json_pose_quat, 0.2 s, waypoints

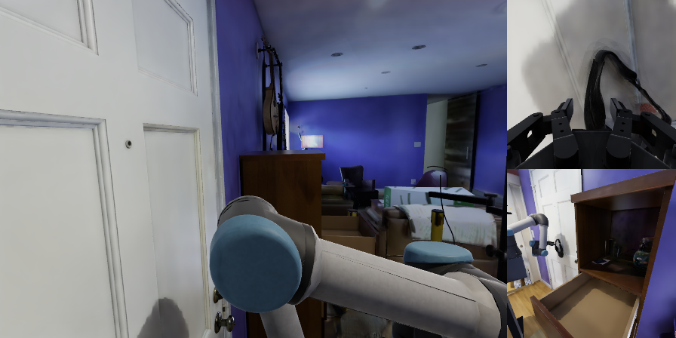R -329 452 -7, -25 95 -18, 94 20 -26, 50. Camera -618 133 478, 90 43 -12, 43 -90 -3
{"arm": {"position": [-0.329, 0.452, -0.007], "rotation": [0.556, -0.543, -0.541, -0.321], "gripper": 0.050}}

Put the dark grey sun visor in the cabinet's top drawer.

{"arm": {"position": [-0.334, 0.477, -0.009], "rotation": [0.559, -0.540, -0.539, -0.324]}}
